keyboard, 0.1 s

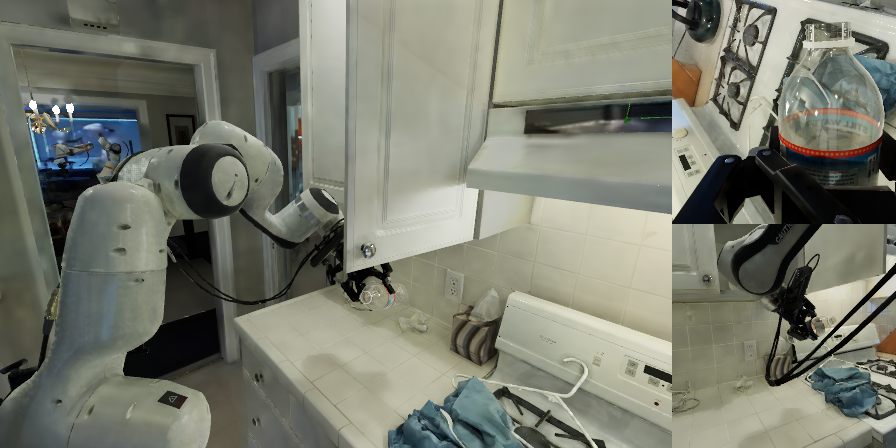R 110 385 739, 50 60 -63, -63 75 21, 61. Camera 698, 0 26 97, 100 0 0

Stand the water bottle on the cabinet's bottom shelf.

> d8 r20 w4 k3 q3 x40
